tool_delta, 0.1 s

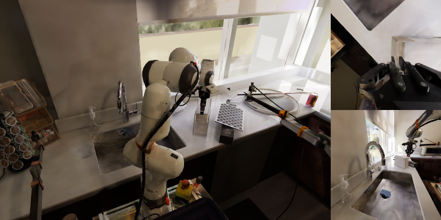R 239 697 1099, -2 100 -1, 24 2 97, 17. Camera 904, 0 53 85, 100 0 0

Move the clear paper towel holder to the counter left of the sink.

R497504500498499499501
